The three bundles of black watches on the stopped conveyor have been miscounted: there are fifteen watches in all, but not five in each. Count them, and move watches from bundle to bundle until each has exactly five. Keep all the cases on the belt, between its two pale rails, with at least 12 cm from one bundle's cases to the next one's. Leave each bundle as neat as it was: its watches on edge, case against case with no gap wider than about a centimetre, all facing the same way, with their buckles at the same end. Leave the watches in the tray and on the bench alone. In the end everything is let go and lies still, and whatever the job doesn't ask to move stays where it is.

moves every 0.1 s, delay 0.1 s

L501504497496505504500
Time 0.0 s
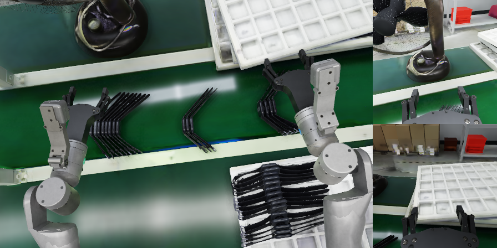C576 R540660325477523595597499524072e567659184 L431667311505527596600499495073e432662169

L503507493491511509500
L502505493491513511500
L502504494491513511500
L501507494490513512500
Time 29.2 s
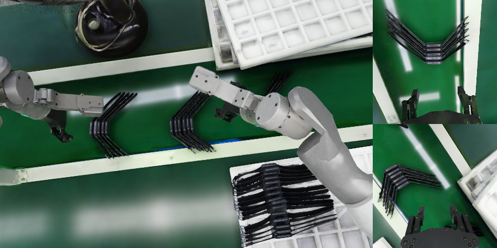C576 R506679306466585540542476588049e584634227 L410686294501600500507500400072e397587222

R483511491492490489500 L497500500
R480512492492488488500 L497500500
R481512493493488488500 L497500500
R483513494492488488500 L498500500e503493502
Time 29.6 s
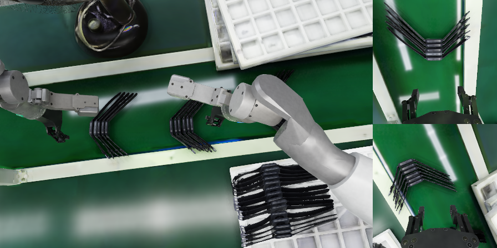C576 R499685301475594524524482596049e577626237 L409686294501600500507500400072e396586222

R482514493492487488500 L498500500e503492502
R485516495493487487500 L497498501
R486517495492488488500
R492510498495494492500
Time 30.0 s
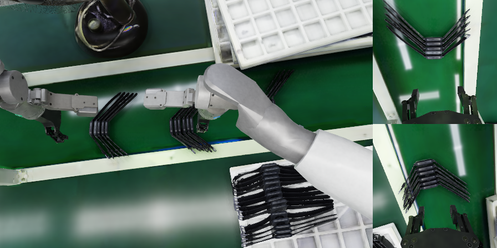C576 R492692297488599508503493600049e564617245 L409686294500600500507500400072e397585222

R496509501497495493500e477483509
R498512499496493493500e475483508
R500510503497493493500
R499509500497496494500
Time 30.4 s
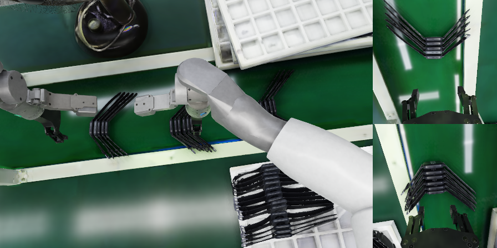C576 R490697296497600501493499600049e554612247 L409686294500600500507500400072e397585222

R499508500499498497500
R499507500
R501508500e496495501
R499508499e495494502
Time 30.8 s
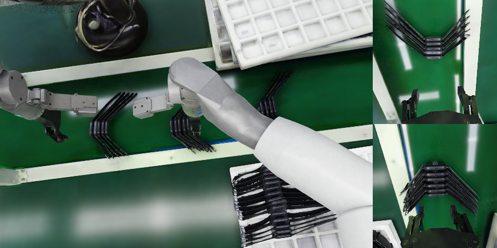C576 R489700295498600499492501600049e549612247 L409686294500600500507500400072e397585222

R502506504
R501504502
R500502500
hold
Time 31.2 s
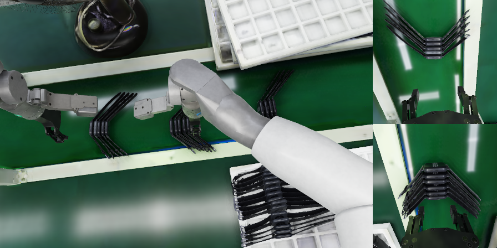C576 R490701297499600500492500600049e548611248 L409686294500600500507500400072e397585222

hold
R497502500
R495504499
R495506499
R496507499
